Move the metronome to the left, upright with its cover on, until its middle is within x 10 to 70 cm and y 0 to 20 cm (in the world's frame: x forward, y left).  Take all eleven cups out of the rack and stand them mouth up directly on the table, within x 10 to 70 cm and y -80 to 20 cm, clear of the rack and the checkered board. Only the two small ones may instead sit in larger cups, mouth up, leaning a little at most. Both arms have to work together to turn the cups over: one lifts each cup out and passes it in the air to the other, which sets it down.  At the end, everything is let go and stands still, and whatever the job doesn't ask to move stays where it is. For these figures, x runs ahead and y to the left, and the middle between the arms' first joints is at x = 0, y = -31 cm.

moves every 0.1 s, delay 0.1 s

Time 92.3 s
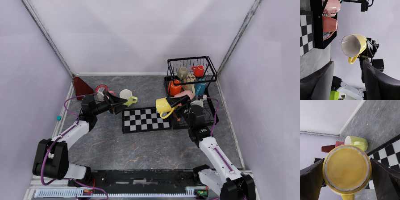C558 R528686371467522592539592492074 L471690369584513553509401511048

R467468500509504526490 L514487488508504490500
R468471500508504525490 L509492492505502493500
R474471501507505524490 L504491497505501495500
R477471501508505522490 L501488499506500497500
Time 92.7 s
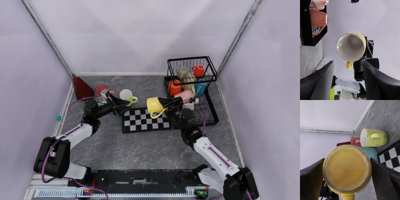C558 R515684369464515592523597493074 L475689365587505550501400508048

R481472501508504521490 L501489499506500497500
R491474502507504517490 L501492499505500498500
R494477501507503514490 L501492499505500498500
R494479500506502511490 L501494499504500499500
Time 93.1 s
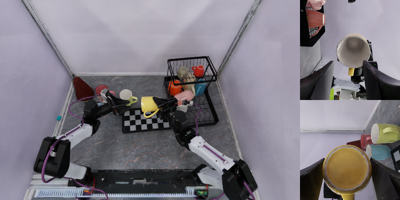C558 R509682369464511593512599493074 L475687365587502550499400506048

R492482499506501510490 L501496499
R490485498505499509490
R491485498505499509490
R492484498505500509490
